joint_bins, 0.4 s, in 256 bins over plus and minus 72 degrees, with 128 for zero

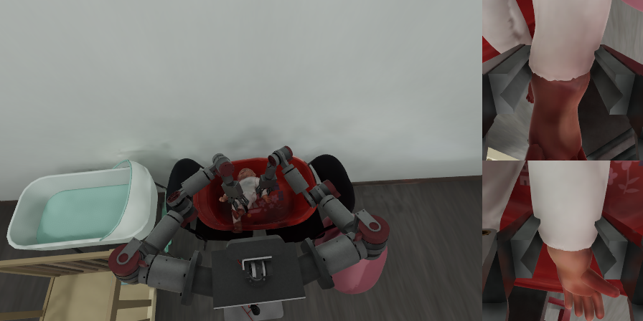R joints 161 -93 -103 -37 24 108 24, 403 -125 278, -11 9 -99, 11 -99 -10, 33. L joints 9 108 -38 -35 -81 99 -39, 296 16 376, -40 -24 -89, -36 -85 39, 42. Camera -114 37 1628, 49 -3 -87, -10 -99 -2

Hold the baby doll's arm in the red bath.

117 121 127 144 115 98 117 0 144 127 133 132 135 109 131 0
